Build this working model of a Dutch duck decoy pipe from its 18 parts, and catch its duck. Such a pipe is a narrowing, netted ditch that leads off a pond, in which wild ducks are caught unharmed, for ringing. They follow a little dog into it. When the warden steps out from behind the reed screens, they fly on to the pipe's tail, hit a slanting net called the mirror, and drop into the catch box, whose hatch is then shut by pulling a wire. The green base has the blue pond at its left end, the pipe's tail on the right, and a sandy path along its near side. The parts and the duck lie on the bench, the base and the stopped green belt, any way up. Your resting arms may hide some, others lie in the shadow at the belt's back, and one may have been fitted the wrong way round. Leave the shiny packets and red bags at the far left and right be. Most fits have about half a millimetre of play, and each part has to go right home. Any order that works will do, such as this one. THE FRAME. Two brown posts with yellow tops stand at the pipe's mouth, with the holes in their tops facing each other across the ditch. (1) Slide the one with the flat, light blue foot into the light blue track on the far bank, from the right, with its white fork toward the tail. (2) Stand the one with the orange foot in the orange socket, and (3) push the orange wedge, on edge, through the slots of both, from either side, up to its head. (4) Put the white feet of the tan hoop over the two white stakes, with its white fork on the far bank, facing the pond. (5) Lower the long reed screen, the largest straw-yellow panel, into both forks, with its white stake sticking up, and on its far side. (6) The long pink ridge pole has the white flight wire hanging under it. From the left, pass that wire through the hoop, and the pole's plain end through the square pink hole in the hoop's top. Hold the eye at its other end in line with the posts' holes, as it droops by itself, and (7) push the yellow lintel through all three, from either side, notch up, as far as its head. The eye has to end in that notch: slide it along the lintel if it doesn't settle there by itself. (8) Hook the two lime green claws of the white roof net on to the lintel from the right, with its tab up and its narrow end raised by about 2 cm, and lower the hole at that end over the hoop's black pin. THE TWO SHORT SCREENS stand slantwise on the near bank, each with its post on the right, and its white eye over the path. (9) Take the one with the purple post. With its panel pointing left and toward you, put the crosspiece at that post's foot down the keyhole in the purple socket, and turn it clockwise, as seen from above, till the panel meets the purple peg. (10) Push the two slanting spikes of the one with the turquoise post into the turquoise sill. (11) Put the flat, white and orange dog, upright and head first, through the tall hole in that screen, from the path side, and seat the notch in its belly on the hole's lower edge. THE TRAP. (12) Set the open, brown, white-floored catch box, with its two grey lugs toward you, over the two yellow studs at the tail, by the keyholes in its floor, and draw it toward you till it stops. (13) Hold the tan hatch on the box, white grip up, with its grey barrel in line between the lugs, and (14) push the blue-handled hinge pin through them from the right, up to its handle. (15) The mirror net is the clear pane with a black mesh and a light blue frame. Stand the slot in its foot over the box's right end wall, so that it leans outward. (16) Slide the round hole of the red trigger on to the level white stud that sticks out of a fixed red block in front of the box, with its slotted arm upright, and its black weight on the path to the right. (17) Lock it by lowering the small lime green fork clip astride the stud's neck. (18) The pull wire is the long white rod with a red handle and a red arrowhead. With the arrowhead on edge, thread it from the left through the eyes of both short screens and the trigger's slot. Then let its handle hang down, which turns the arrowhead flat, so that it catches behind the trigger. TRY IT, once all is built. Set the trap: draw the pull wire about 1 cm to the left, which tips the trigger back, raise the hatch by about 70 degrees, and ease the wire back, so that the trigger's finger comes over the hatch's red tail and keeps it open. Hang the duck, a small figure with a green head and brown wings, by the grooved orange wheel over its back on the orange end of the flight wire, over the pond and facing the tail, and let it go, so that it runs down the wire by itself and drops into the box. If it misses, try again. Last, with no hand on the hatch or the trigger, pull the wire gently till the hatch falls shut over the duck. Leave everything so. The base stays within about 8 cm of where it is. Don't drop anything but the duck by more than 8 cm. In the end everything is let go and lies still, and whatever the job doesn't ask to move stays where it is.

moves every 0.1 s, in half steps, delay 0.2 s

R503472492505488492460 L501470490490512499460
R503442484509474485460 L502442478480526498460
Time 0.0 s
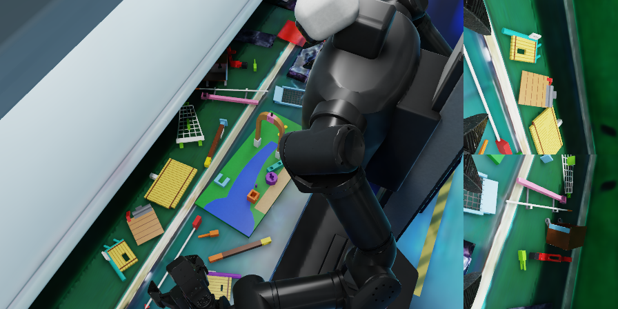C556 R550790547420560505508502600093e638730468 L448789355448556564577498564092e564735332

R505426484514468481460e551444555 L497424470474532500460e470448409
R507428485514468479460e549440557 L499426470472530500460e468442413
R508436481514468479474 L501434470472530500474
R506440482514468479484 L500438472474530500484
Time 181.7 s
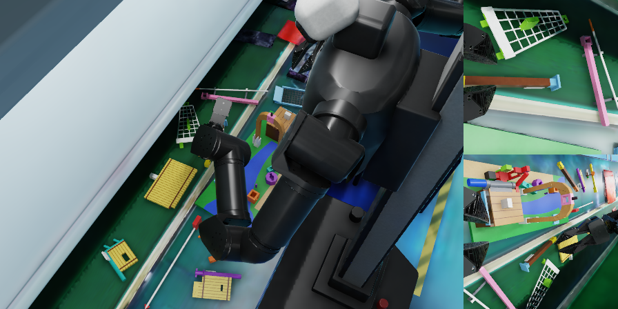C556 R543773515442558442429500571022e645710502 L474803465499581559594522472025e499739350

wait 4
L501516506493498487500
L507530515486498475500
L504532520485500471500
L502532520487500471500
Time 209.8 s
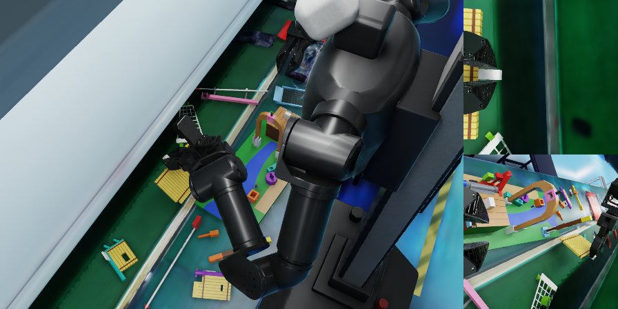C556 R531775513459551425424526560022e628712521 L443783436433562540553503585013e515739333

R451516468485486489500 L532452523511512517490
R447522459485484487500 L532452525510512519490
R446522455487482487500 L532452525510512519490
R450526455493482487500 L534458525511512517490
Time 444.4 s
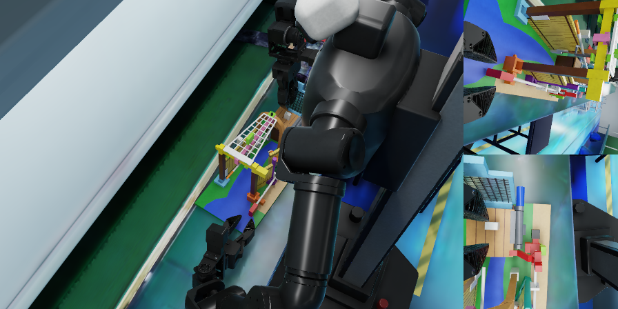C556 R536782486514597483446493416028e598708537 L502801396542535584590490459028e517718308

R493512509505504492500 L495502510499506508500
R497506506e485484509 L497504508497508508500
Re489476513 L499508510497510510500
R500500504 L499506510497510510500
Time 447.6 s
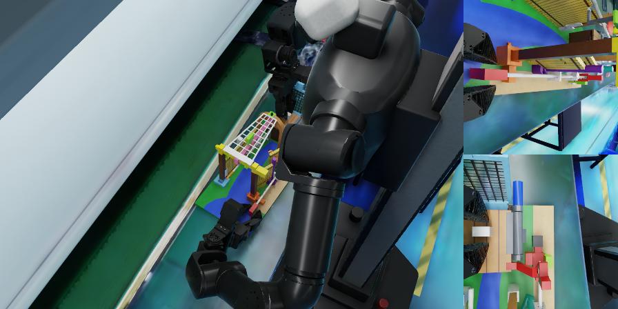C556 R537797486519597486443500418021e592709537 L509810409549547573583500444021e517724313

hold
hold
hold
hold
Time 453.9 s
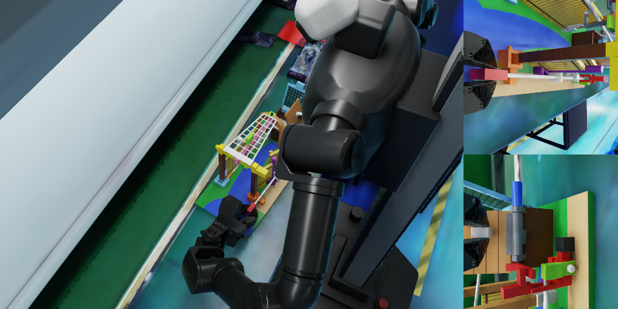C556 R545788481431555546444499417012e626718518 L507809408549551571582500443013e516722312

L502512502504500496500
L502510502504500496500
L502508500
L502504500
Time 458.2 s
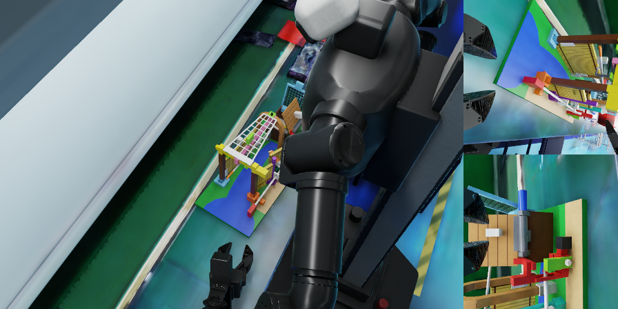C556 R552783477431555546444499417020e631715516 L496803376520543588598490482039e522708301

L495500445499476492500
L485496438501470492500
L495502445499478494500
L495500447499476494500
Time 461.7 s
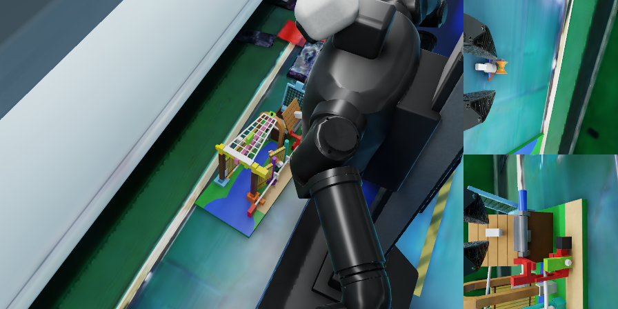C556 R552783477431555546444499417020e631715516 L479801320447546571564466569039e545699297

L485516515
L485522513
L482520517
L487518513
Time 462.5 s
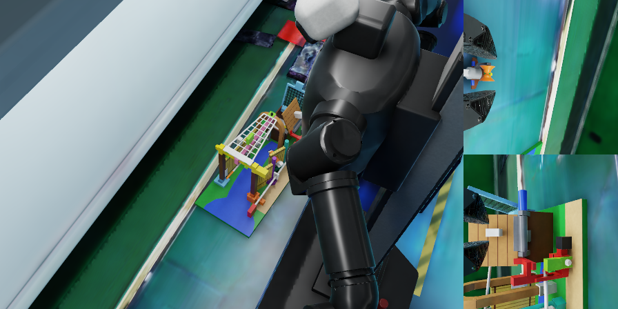C556 R552783477431555546444499417020e631715516 L471808327447545572564466569039e542707300

L498512504
L499512506
L499510506
L500506502
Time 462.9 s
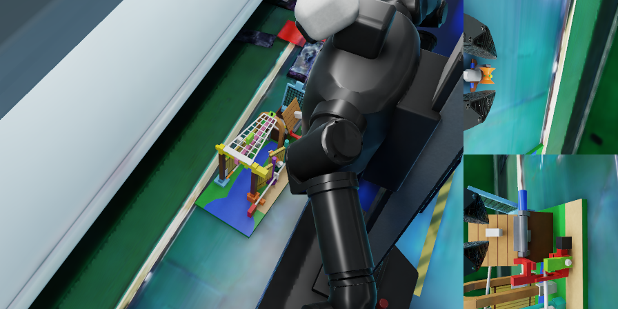C556 R552783477431555546444499417020e631715516 L471810327447545572564466569039e541709301

L500504500
L502504500500500498485
L502502500500500498485
L502502500500500500488
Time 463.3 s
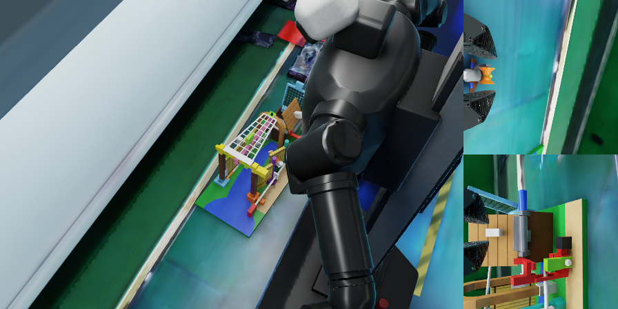C556 R552783477431555546444499417020e631715516 L470811328447545572564466569037e541709301

L500500500500502500495
hold
hold
hold
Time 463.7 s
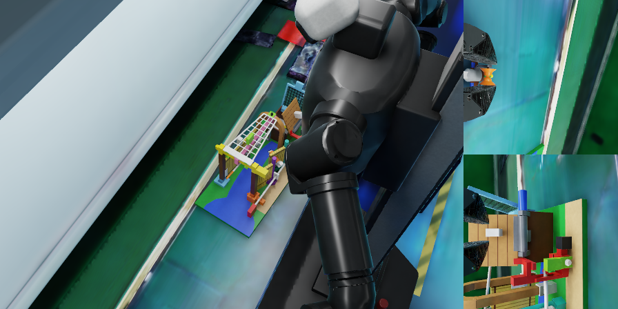C556 R552783477431555546444499417020e631715516 L471811328448545572564466568025e541710301

hold
L500502500500500500487
L500500500500500500487
L500500500500500500489
L502500500500500500489
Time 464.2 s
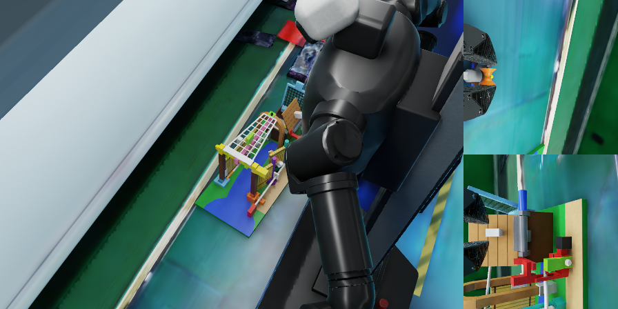C556 R552783477431555546444499417020e631715516 L470811328448545572564466568024e541709301

L502500500500500500489
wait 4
L501478510500504502490
L500454518500510502490
L498456544499520506490
L498470564499528508490
L499482560501524506490
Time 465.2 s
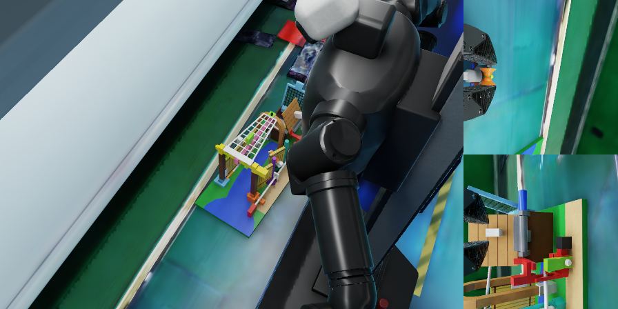C556 R552783477431555546444499417020e631715516 L471806331451545574568466565024e540705299

L499482556499522506490
L502480566499524508490
L502474572501526508490e480490496
L502474570501526506490
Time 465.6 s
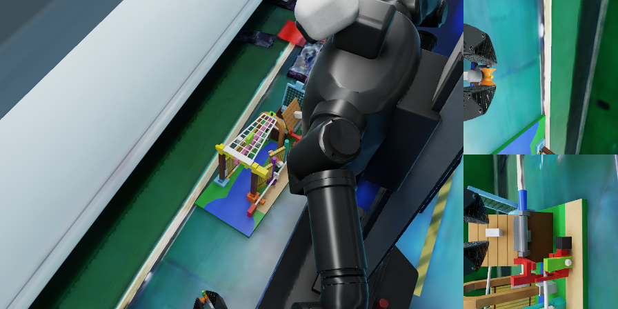C556 R552783477431555546444499417020e631715516 L472802343462544582580470553024e535702298

L498472570499524508490
L498472572499524508490
L500480546502516504490
L502482546500516504490
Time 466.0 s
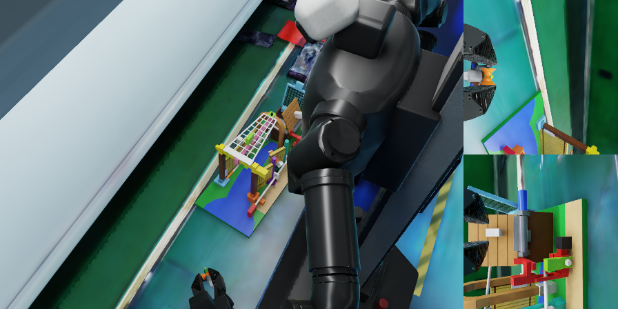C556 R552783477431555546444499417020e631715516 L473798357475542587589475538024e530699297

L507480559499522506490
L506472573501526508490e472492502
L506476571499528508490e474494504
L506474573499528510490
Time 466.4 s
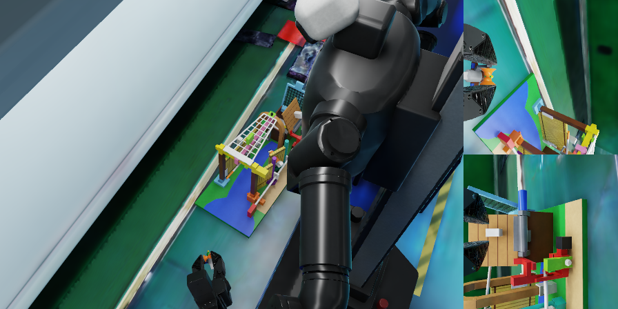C556 R552783477431555546444499417020e631715516 L474794368486542590594478525024e524697297

L500474564501524510490
L507478563501526508490
L514480567499532508490
L511482553499524506490
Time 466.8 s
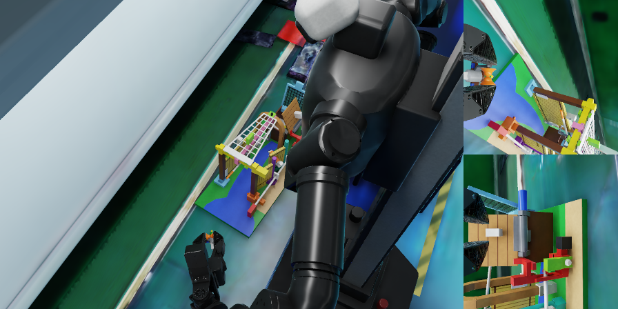C556 R552783477431555546444499417020e631715516 L476790381500542591598484507024e518696297

L512484551499526508490
L519488558499534510490
L516478566501538512490
L516478564499538512490
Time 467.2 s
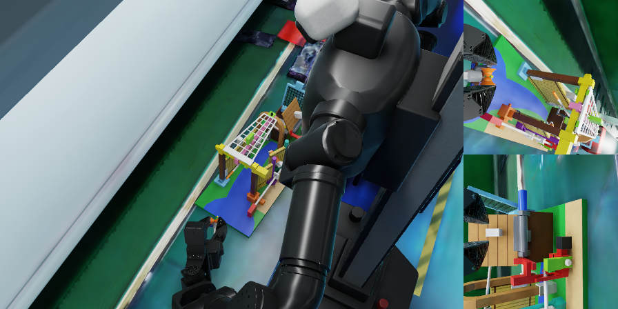C556 R552783477431555546444499417020e631715516 L480788392516544588599488487024e511696299

L515476560499536510490
L509472553501532510490
L504478541501522508490
L502466548499524508490
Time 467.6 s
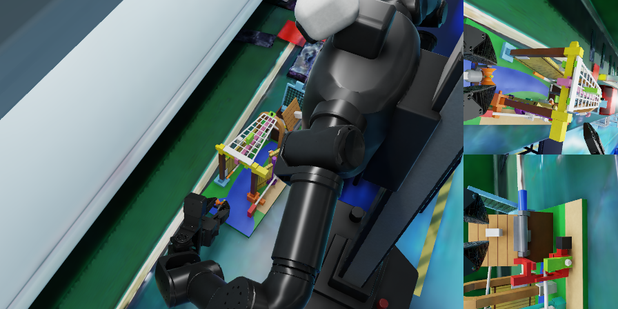C556 R552783477431555546444499417020e631715516 L484784403536547581592495462024e506700303

L505456559499532510490
L498460546503522508490
L496482522502506502490
hold
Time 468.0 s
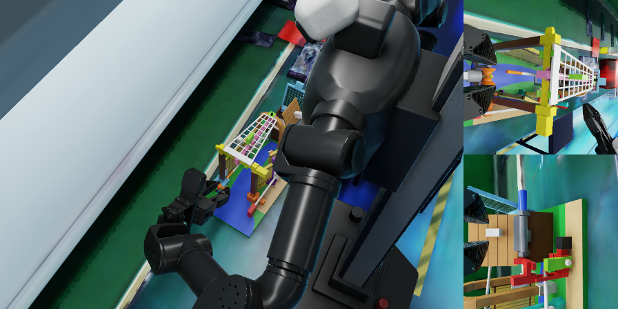C556 R552783477431555546444499417020e631715516 L486778412548550572584499445024e503705306

hold
hold
hold
L507498511
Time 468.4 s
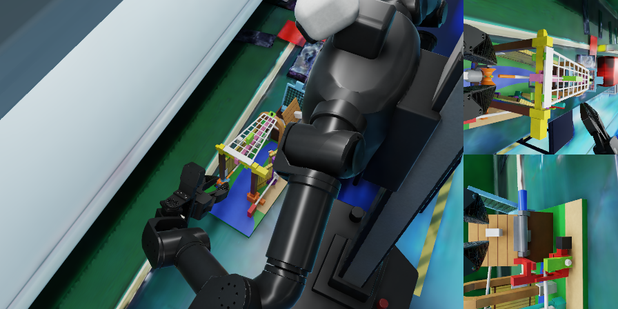C556 R552783477431555546444499417020e631715516 L485778413548550572583500444024e503706307

L512500521500502500490
L516500525
L514500523
L509500515
L507500513
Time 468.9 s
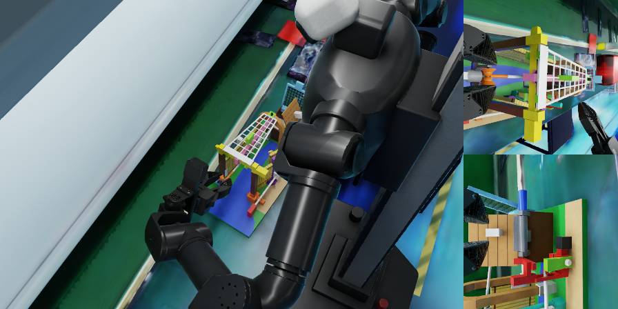C556 R552783477431555546444499417020e631715516 L488778417549550571583499444024e503708308

L507502513
L509502513
L507502511
L503506506
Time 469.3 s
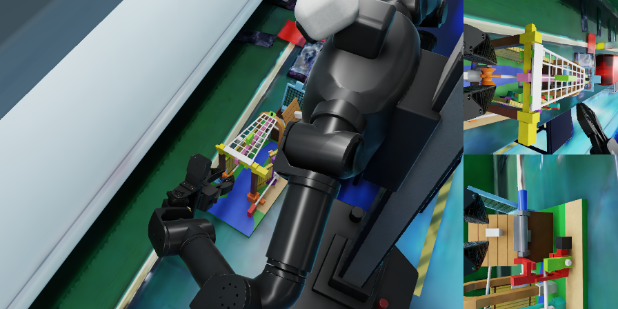C556 R552783477431555546444499417020e631715516 L489778419549550571583499444024e503710309

L502508504
L500512502
L500508502
hold
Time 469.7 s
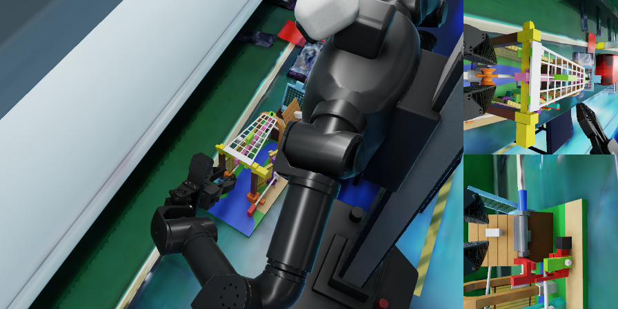C556 R552783477431555546444499417020e631715516 L490779421549550571582499443024e503711309

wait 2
L498502498
L498504498
L498502500500500500515
L500500500500500500515
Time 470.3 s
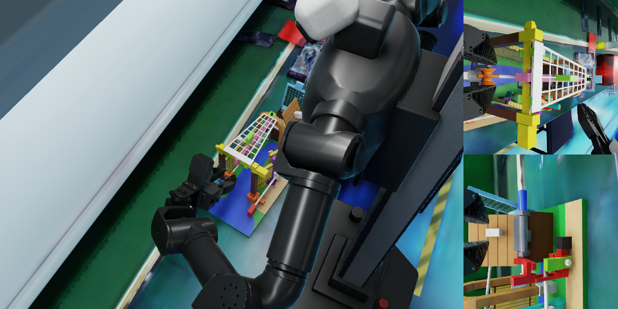C556 R552783477431555546444499417020e631715516 L490780421549550571583500444024e504712310

L500500500500500500512
L500500500500500500505
hold
hold
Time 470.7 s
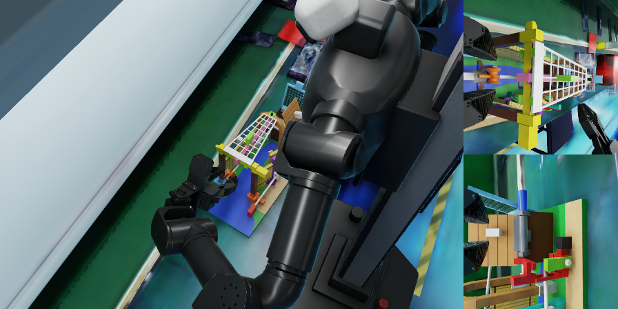C556 R552783477431555546444499417020e631715516 L490780421549550571583500444036e504712310

hold
hold
hold
hold
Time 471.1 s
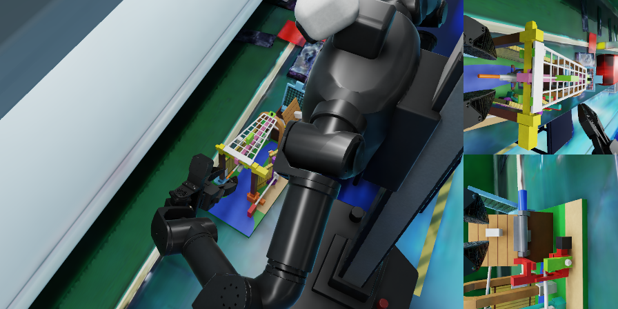C556 R552783477431555546444499417020e631715516 L490780421549550571583500444037e504712310

hold
L489490485
L480480472
L471478463
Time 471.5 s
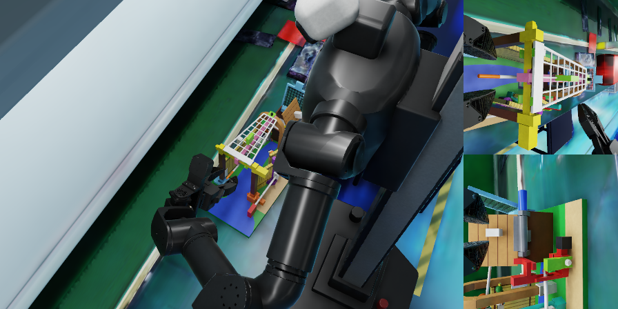C556 R552783477431555546444499417020e631715516 L490779420549550571582499443037e503711310

L473478462
L482488474
L493498489
hold
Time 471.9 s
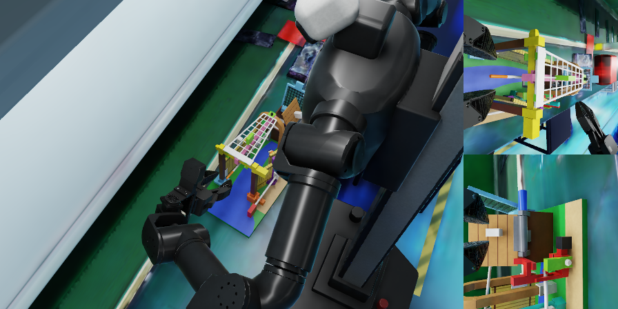C556 R552783477431555546444499417020e631715516 L486775414549550571582500443037e502706307

hold
hold
L508520481502498498492
L517542463504496496492
L520556456501494494494
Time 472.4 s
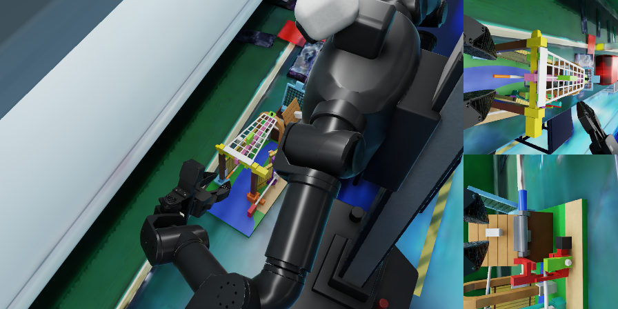C556 R552783477431555546444499417020e631715516 L486775413549550572582500443036e502705307

L529556464500496496500
L537558471
L540558475
L538558479
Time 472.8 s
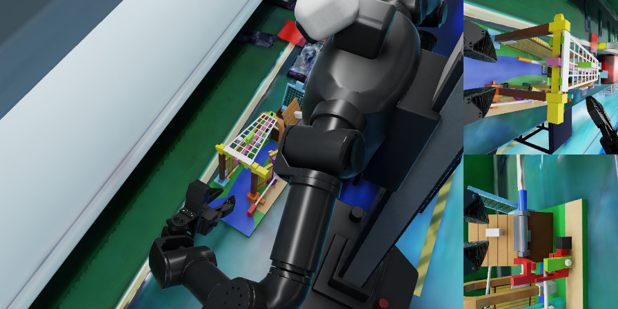C556 R552783477431555546444499417020e631715516 L490785406548548573584500445030e506708306

L536562481
L536560483502500498500e535546515
L537556495502502500500e533544517
L532550505
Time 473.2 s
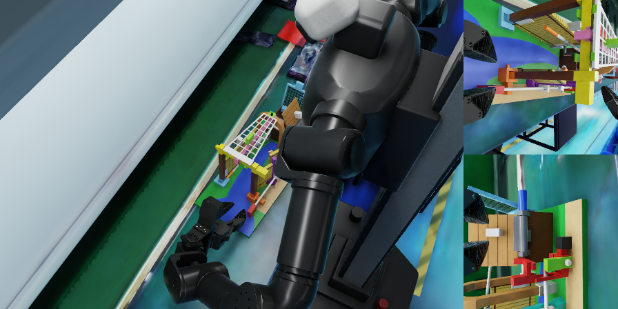C556 R552783477431555546444499417020e631715516 L497797401549548573583500445030e512714307

L527538508
L523528516
L518518522
L512512523
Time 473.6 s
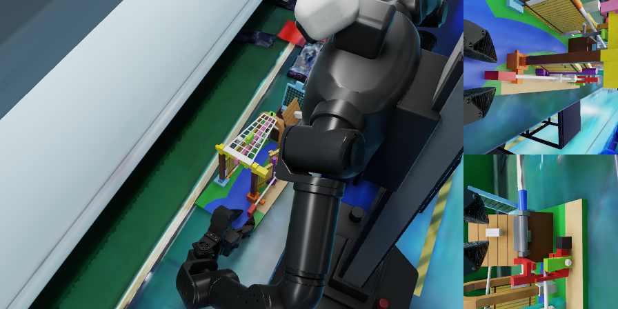C556 R552783477431555546444499417020e631715516 L504806402549547573583500444030e516720310

L510510519
L507506513
L507506511
L505506510
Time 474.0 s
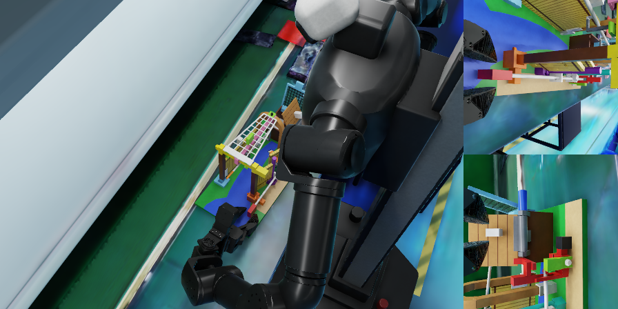C556 R552783477431555546444499417020e631715516 L506808405549547573583500444030e518723312

L507506511
L507506511
L507506511
L505504508
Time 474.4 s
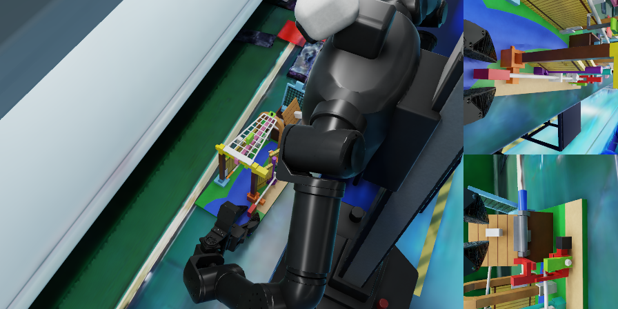C556 R552783477431555546444499417020e631715516 L507809407549547573583500444030e518724313

L503502506
hold
L500500502500500502483
L500500502500500502483
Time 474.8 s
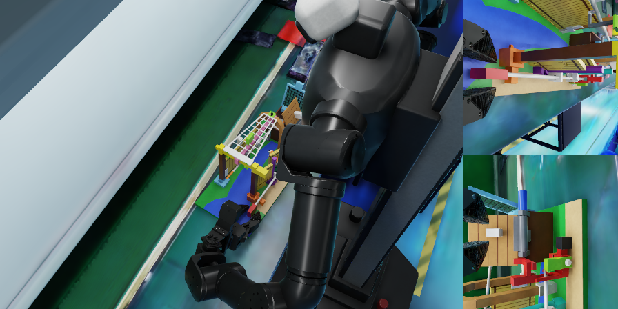C556 R552783477431555546444499417020e631715516 L508810408549547573583500444030e519725313

L502500502500500500487
L500502500498500500495
hold
hold
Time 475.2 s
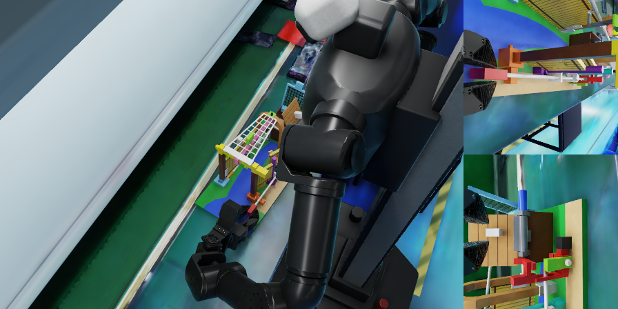C556 R552783477431555546444499417020e631715516 L508810408549548573583500444014e519725313

hold
L500500500500500500492
L500500500500500500492
L500500500500500500493
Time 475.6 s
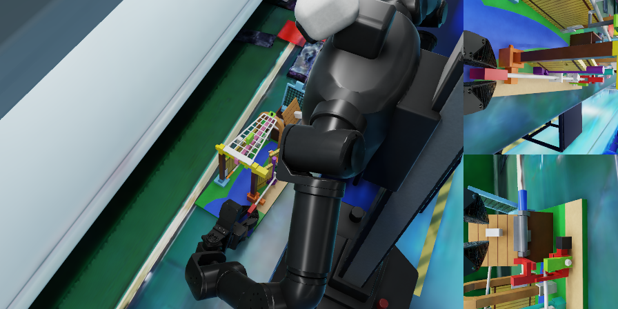C556 R552783477431555546444499417020e631715516 L508810408549548573583500444013e519725313

L500500500500500500493
L500500500500500500493
hold
hold
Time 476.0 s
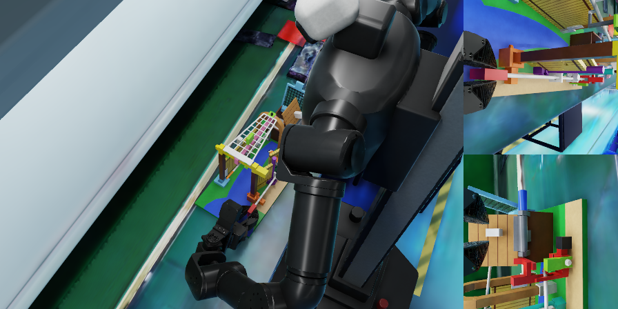C556 R552783477431555546444499417020e631715516 L508810408549548573583500444013e519725313

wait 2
L496500496500500500509
L495500492
L493500491
L491500491
L489500491
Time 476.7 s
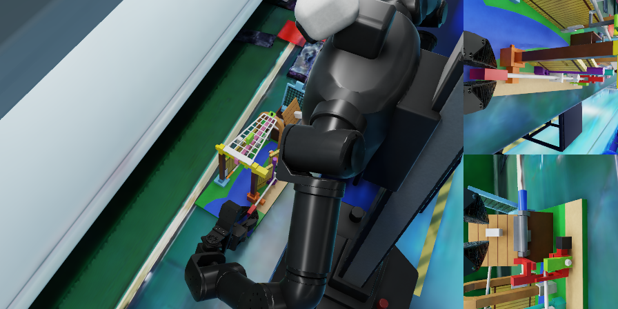C556 R552783477431555546444499417020e631715516 L508810407549548573583500444013e519725313

L489500489
L493500493
L494500495
L496500498
